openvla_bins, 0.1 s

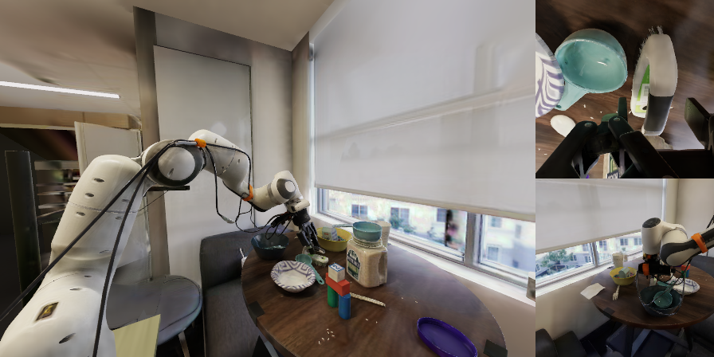R 194 291 700, 39 91 -17, 54 -7 84, 56. Camera 403, -2 -100 -7

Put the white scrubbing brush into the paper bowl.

128 128 128 128 128 128 150
